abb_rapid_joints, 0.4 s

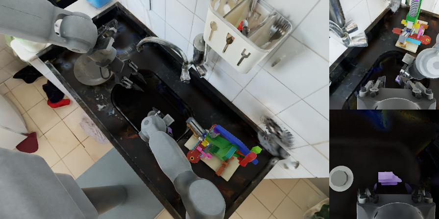R joints 5 76 -82 77 139 -7 56, 470 12 35, 25 0 -97, 4 -100 1, 69. L joints -84 -44 130 -114 -94 20 18, 462 147 407, 31 -49 -81, -86 -51 -3, 34. Camera 293 -157 1080, 23 25 -94, 73 -68 0
T_ROB_R: MoveAbsJ [5.1,76.0,-82.4,77.0,139.2,-6.5,56.0], vmax, fine, tool0;
T_ROB_R: g_MoveTo 69.2;
T_ROB_L: MoveAbsJ [-84.5,-43.8,130.4,-114.0,-94.5,20.0,17.5], vmax, fine, tool0;
T_ROB_L: g_MoveTo 33.8;

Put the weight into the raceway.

T_ROB_R: MoveAbsJ [2.7,76.8,-80.7,73.6,137.0,-8.4,55.2], vmax, fine, tool0;
T_ROB_R: g_MoveTo 70.0;
T_ROB_L: g_MoveTo 34.0;
